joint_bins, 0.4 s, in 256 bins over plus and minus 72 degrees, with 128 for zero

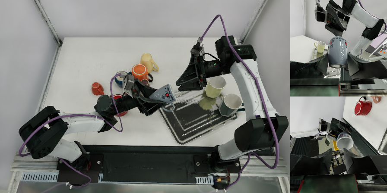R joints 7 86 91 -82 -70 11, 216 -115 328, -3 94 -33, 7 -33 -94, 43. L joints -48 81 28 76 24 -34, 194 -47 269, 25 -91 32, -92 -12 37, 63. Camera -182 -6 940, 49 3 -87, 2 -100 -2

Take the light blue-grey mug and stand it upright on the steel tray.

142 107 94 199 136 182 121 128 128 128 128 127 128 61
